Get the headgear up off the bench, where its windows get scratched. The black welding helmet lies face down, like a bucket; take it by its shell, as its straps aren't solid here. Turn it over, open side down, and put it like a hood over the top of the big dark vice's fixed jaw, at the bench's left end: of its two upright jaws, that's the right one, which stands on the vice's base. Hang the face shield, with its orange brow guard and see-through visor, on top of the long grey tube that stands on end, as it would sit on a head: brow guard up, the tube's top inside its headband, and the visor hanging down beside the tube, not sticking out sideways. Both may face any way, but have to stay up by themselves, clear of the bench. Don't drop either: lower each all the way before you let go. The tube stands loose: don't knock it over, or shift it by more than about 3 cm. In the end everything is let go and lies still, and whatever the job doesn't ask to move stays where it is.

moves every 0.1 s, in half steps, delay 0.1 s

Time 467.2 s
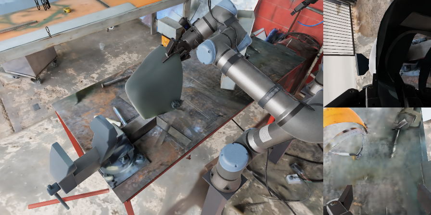C545 R712670629468588535576501565087 L494637447422559481552579533026

L344494442496496547490
L345502434497494545490
L362508426499492544490
L378510424499492541490
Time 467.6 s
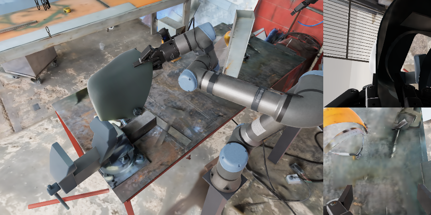C545 R712670629468588535576501565087 L465636436408533479525591532026

L412510435496494533490
L435510449496496524490
L469504475499498513490
L486502489
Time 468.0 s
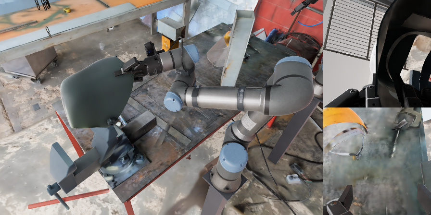C545 R712670629468588535576501565087 L449638425404514475506595531026

hold
hold
hold
hold
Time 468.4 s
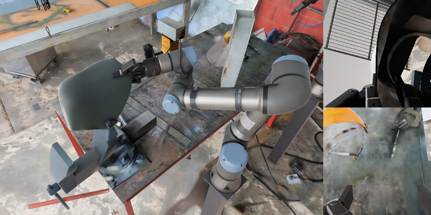C545 R712670629468588535576501565087 L448638424404513475505595531026

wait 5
L506526494497500500490
L511554491496500499490
L513578487494500497490
L513578487494500497490
L513586484
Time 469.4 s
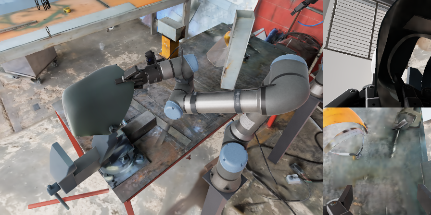C545 R712670629468588535576501565087 L450647422404513474505595529026

L513594484
L511600483501500501490
L513600482
L513600482504500501490
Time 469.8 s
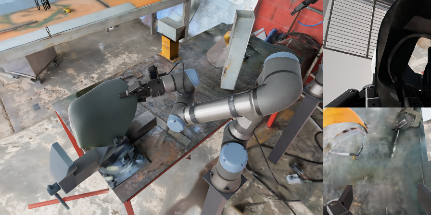C545 R712670629468588535576501565087 L452664419404512474504596529026

L513598482504500501490
L513594482
L513592482504500501490
L508570486
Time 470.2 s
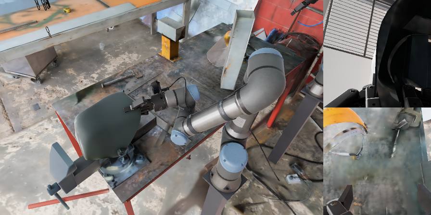C545 R712670629468588535576501565087 L455681416404511474503595531026

L506554491
L504538496
L504540496
L503526497
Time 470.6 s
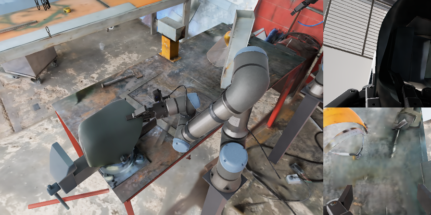C545 R712670629468588535576501565087 L456691415404511475503595532026

L503516497
L501504499
L501504499
L501504499
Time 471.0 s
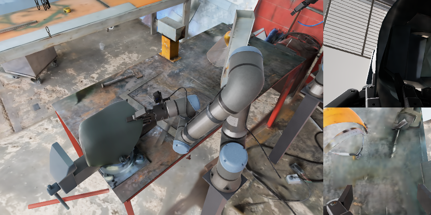C545 R712670629468588535576501565087 L456693414404511475503595532026

L501504499
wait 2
R487510504493506501480 L501502499499500499540
R472518509486510506480 L503502500499500499540
R448534516475520509482 L503500500500500500540
R434542522468526513500 L501498501500500500532
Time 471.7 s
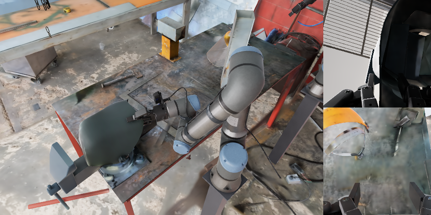C545 R709672630468589532579506561068 L456693414404512474503595532043

R425548524462530513500 L501498501500500500518
R425548524463528514500 L503500503500500500505
R425548524462528513500 L526496508
R427548526462528513500 L548494514
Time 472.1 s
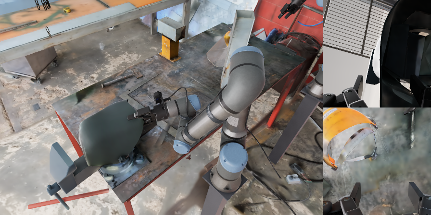C545 R695681634465592516587525543067 L457693414404512474503595532068

R427546526462528513500 L565492517
R427546526463528514500 L562492517
R427546526462528513500 L562492517
R429546526462528513500 L564492518
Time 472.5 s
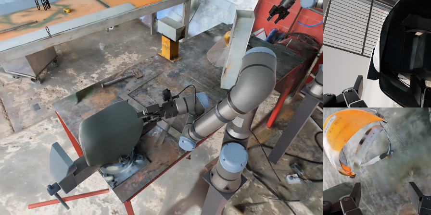C545 R682690638458591501589541519067 L468692417404512474503595532068

R428552527462528513500 L561494515
R428560527462526513500 L555494515
R431564527462524510500 L541496510
R438564526466522509500 L531496508
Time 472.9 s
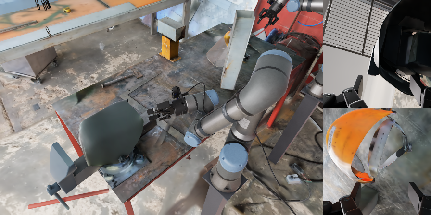C545 R668700643450586486587549492067 L478690420404512474503595532068

R453554521473516507500 L517498503
R466544514480512506500 L509500503
R484526507489506503500
R493510504
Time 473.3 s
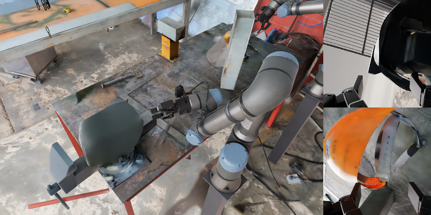C545 R660709647445580478583550476067 L481690421404512474503595532068

hold
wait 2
R486530497
R469558495
R455578486499498499500
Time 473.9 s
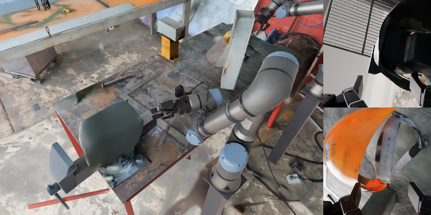C545 R658712647444580478582550474067 L481690421404512474503595532068

R453574485
R455570480
R456566482
R465552485
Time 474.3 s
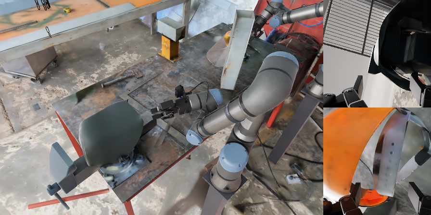C545 R650726644445580477583550475067 L481690421404512474503595532068

R472542486
R486524492501500499460
R491514494501500499460
R497504500500500500460
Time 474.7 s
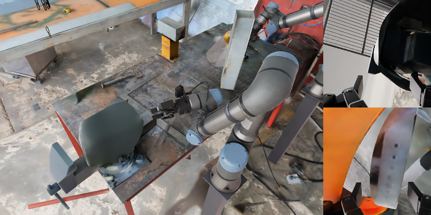C545 R645732642445580477583550475057 L481690421404512474503595532068

R499502499500500500460
R499502499500500500461
R500502500500500500461
R500502500500500500461
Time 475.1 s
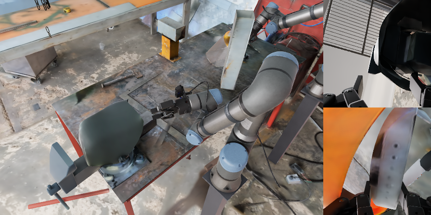C545 R645733642445580477583550475038 L481690421404512474503595532068

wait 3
R500480500
R500458500
R499416501
R496390501
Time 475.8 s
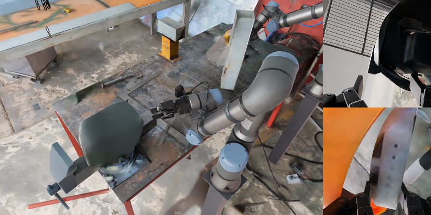C545 R645729642446581477583549475038 L481690421404512474503595532068

R493376501497506500490
R490378501491514497490
R487378501484526493490
R486376500479534490490
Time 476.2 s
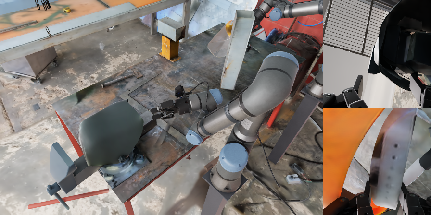C545 R644708642446581477583547468038 L481690421404512474503595532068

R486380497476540490490
R486384494473542490490
R487384493473544490490
R489382492473544490490
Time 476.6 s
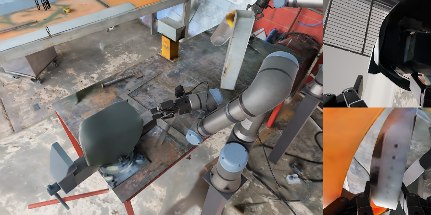C545 R642687642446581478574533441038 L481690421404512474503595532068

R489380492476542490490
R487378490477540492490
R487378490477538492490
R489378489479538493490
